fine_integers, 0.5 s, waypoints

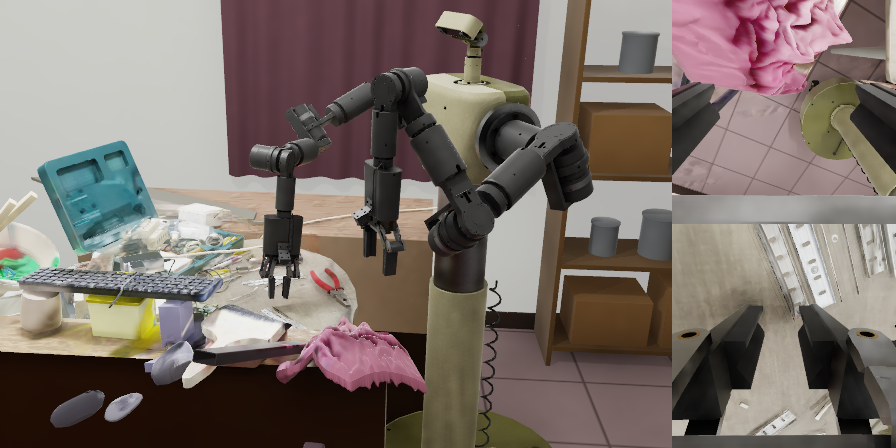R 493 -55 44, 11 6 -99, 99 -10 11, 23. L 419 410 293, 2 -1 -100, 1 -100 1, 78. Camera 949 1611 857, -32 -88 -34, -94 35 0
49286,-5467,4402,23014,20798,1896,2334,41885,40982,29325,31344,129,244,7760

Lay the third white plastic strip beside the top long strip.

46200,-13995,4097,28365,13827,958,2448,41885,40982,29325,31346,158,222,7760
